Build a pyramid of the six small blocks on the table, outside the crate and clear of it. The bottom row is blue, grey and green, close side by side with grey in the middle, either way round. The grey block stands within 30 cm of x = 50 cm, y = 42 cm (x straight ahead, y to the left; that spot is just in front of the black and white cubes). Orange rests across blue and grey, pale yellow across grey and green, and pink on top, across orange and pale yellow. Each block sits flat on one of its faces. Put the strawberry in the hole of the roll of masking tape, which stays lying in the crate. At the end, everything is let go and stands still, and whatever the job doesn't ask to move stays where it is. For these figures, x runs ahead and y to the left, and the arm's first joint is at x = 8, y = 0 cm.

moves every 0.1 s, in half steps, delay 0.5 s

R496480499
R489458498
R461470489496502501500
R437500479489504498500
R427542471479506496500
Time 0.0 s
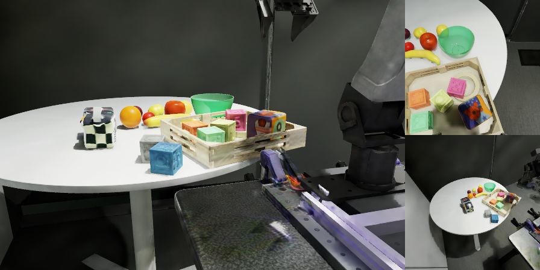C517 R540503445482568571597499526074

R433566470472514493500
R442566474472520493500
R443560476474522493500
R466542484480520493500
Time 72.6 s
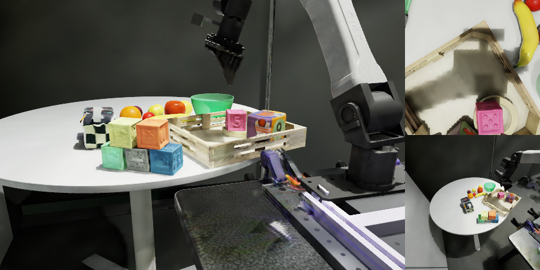C517 R515531466467594503502497600074

R517538513494494499500
R510540508494496501500
R503542507494496501500
R503548507492496501500
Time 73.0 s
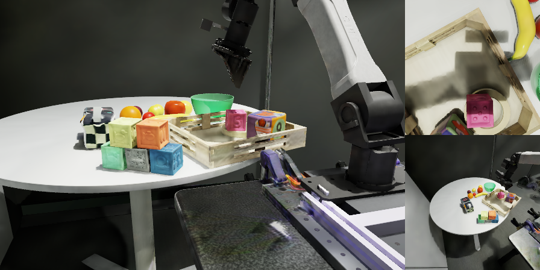C517 R520534471467594501497498600074

R505552507492498501500
R505552507492498501500
R505548505492498501500
R503542506494498501500
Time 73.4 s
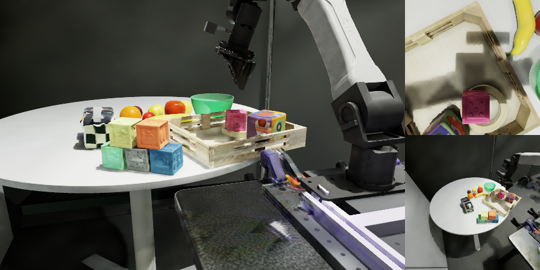C517 R522535472467594501496497600074

R501540504494498501500
R500540502492498501500
R502538502492498501500
R502532502494498501500
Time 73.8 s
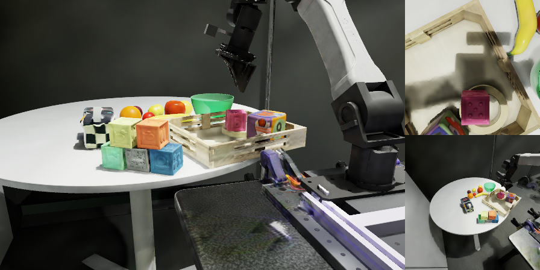C517 R522536473467594501496498600074

R502522502
R500508502
hold
hold
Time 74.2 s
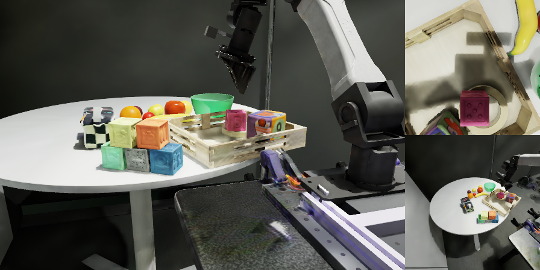C517 R522539473467594499495499600074

hold
hold
R489518504
R477536508
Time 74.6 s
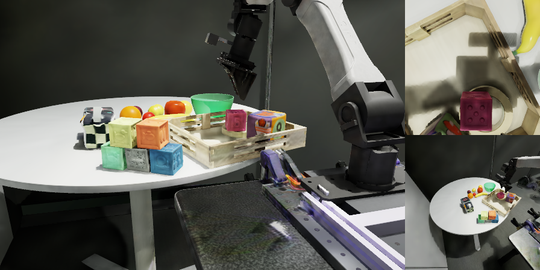C517 R522542473466594498495501600074

R479538506
R484548503
R487546498
R490542502
R491538504
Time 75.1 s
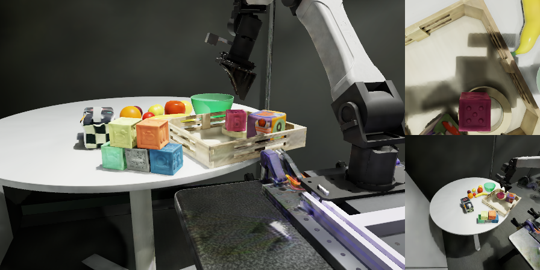C517 R522543475466594499495499600074

R491528504
R492524501
R492520500
R493522497
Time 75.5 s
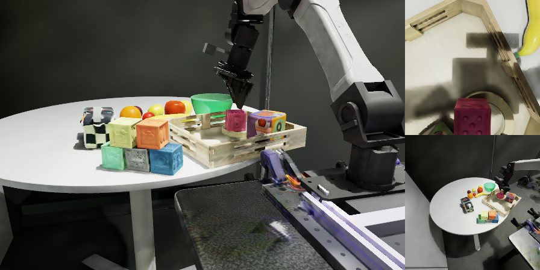C517 R521550475466594497494501600074

R493524495
R495526495
R495522495
R495516495
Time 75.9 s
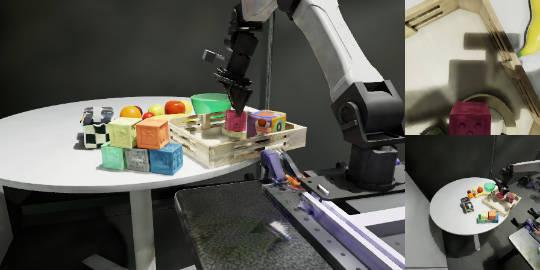C517 R520554476466594498494500600074

R495510495
R495506495
R495504495
R495504493
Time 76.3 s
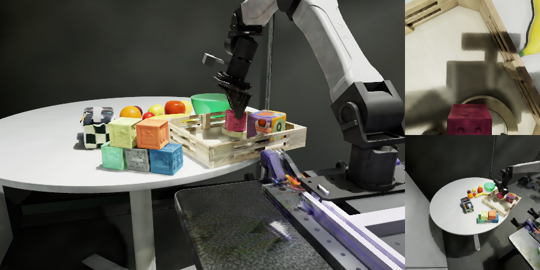C517 R520556476466594498494500600074

R495504495
R497504496
R502504498
hold
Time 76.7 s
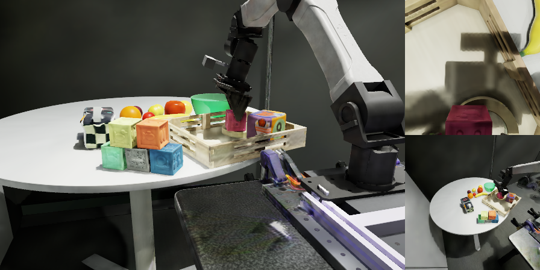C517 R520557476466594499494499600074

hold
hold
hold
R502500502500502498460
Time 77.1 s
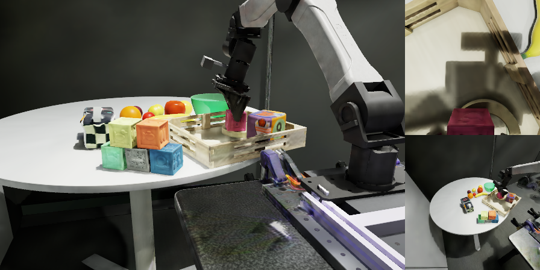C517 R519557475466594498495500600074

R502500502500502498460
R502498502500502498460
R502498502500500500460
R500498502502500500460
R500498502502500500460
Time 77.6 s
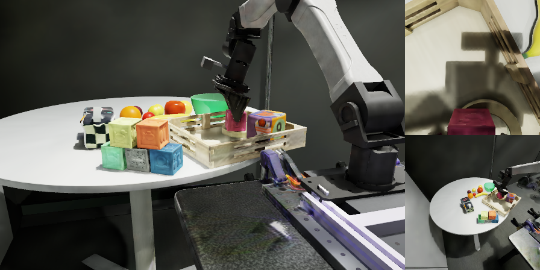C517 R519558475466594498495500600060

R498478498
R495456495
R470434469500504500490
R443412446500506502490
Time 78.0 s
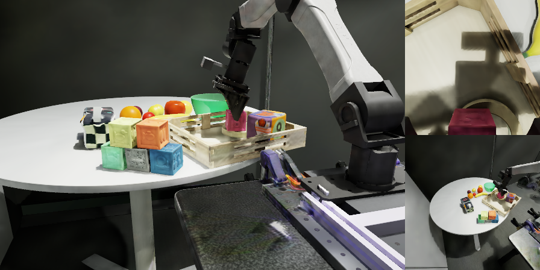C517 R519558475466594498496501600044

R426406432503510504490
R424402429505512505490
R435412435505516505490
R446428439505520505490
R448438439503522504490
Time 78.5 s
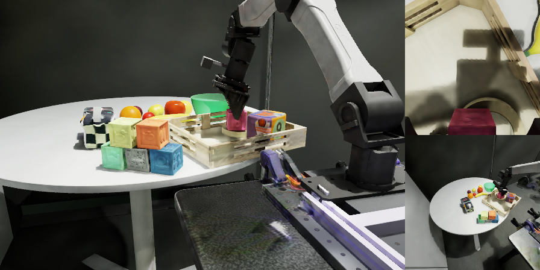C517 R518556472468595496497503600044

R446440441505522505490
R437436445507520507490
R434436443507520507490
R436436443507520507490
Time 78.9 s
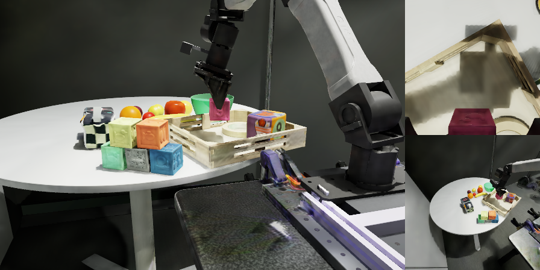C517 R505545461468595498500503600044

R438440442505520507490
R440442440505522507490
R440444440506522509490
R438444440506522509490
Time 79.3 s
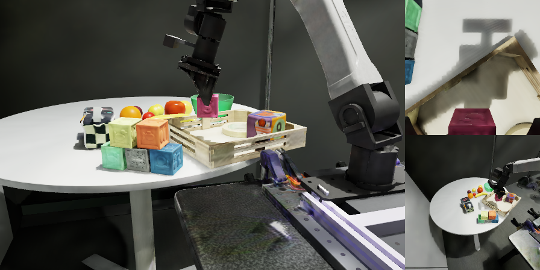C517 R496541451469595499508503600044

R438444440506520509490
R438446440506520509490
R434446441506518511490
R432444442506518511490
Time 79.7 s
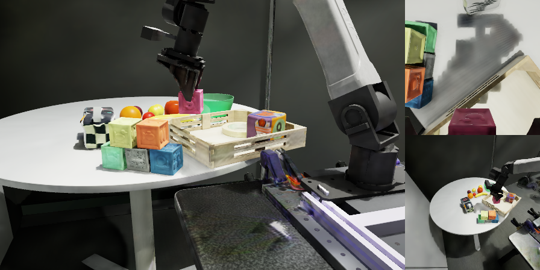C517 R486537441470595502516503599044

R433446445507516513490
R440456450506512511490
R451470456503510507490
R459480465503508506490
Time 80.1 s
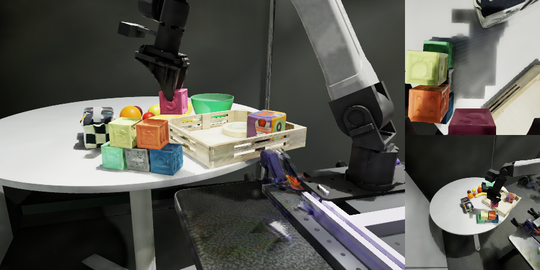C517 R477535430471596504522503597044

R472484479501506506490
R479500486501504504490
R484508491
R484512493
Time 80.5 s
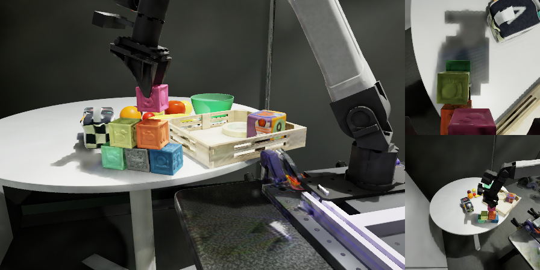C517 R467531421469595507526501596044

R484514491
R488518490
R491518494
R493520497
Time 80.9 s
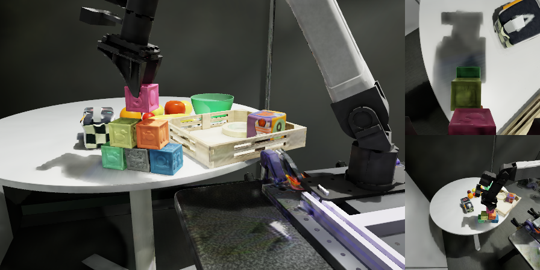C517 R464531418469595509529501596044

R492518500
R492510500
R492504500
R491500498
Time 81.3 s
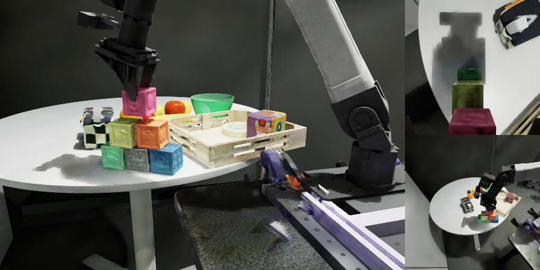C517 R463533417469595509529501596044

R493500497
R495500497
R495500497
R497500496
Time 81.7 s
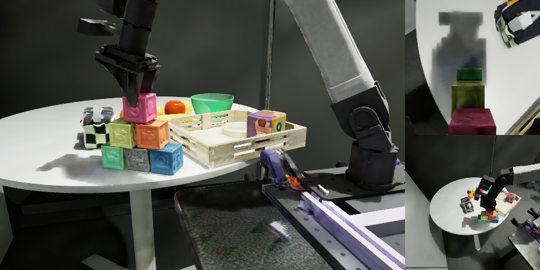C517 R462536417469594509529501596044

R497498496
R497496496
R497494496
R498494498
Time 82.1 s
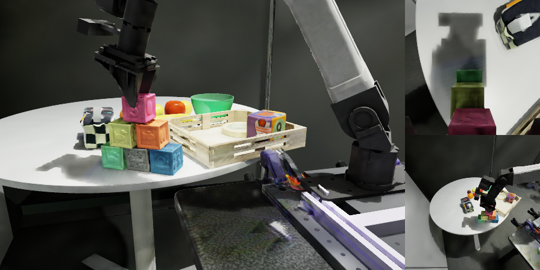C517 R462536417468594509529501596044

R500494498
R500494500
R500496500
R500496500500500502531
